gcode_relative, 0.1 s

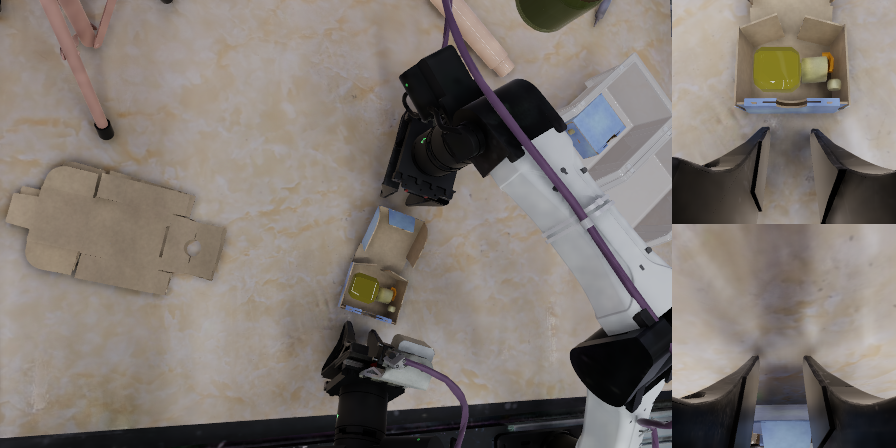R 387 -61 18, -2 -1 -100, -31 -95 1, 36. L 193 3 28, 82 -26 -50, -31 -95 -1, 35. Camera 302 199 703, 5 -24 -97, -1 -97 24

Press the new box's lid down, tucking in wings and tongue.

T1 G91 G1 X-0.1 Y0.5 Z0.3 A0.0 B0.0 C0.0 S34.6
T2 G91 G1 X0.0 Y0.0 Z0.0 A0.0 B0.0 C0.0 S33.7
